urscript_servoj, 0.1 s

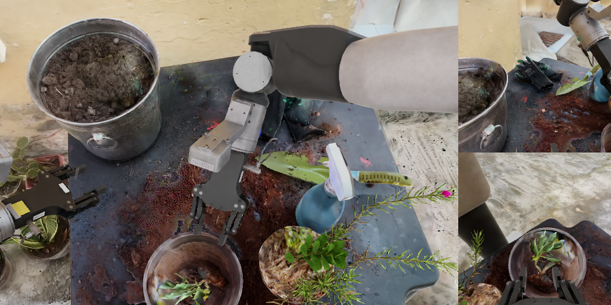R joints 102 9 -144 -67 90 -32 80, 310 28 206, -68 49 -55, 65 75 -14, 35. L joints -15 67 28 -96 -46 11 -48, 454 206 204, 41 -78 -48, -89 -46 0, 48. Camera 123 54 860, 43 -13 -89, -28 -96 0
servoj([1.7870, 0.1545, -2.5180, -1.1687, 1.5674, -0.5559, 1.3893]) # right
rq_move(127) # right
servoj([-0.2694, 1.1682, 0.4868, -1.6833, -0.8102, 0.1965, -0.8311]) # left
rq_move(81) # left

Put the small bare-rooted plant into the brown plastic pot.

halt
